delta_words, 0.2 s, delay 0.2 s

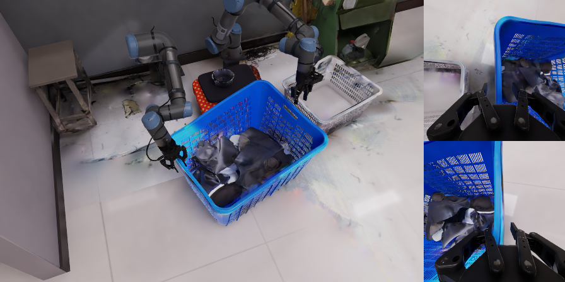R -167 1301 747, 37 88 -29, -81 15 -57, 45. L 453 1214 1095, 4 94 -35, -82 -17 -54, 63. Camera 1650, -1 82 57, 100 1 0

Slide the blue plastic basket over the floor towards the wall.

R right 0 tipaway 0 close 1 L right 1 down 16 near 6 tipaway 0 close 9
